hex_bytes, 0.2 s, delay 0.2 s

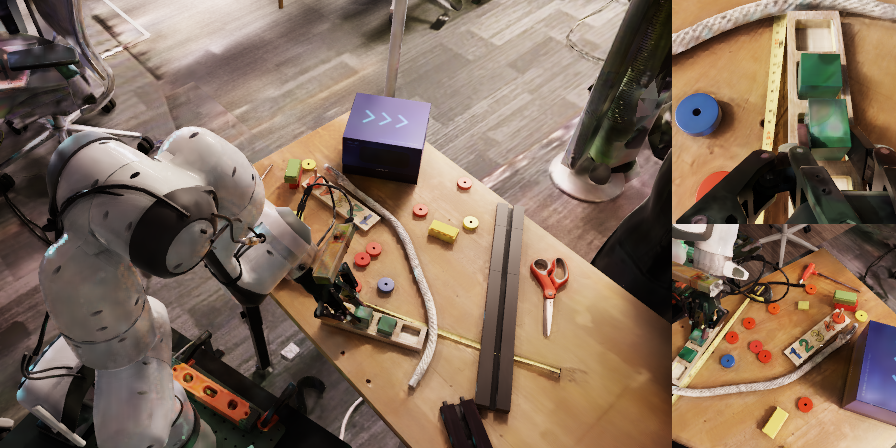R 40 1100 659, 66 72 -24, -34 0 -94, 27. Camera 1135, 0 78 63, 100 0 0

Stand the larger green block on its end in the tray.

8017FE7FB800800800FFC
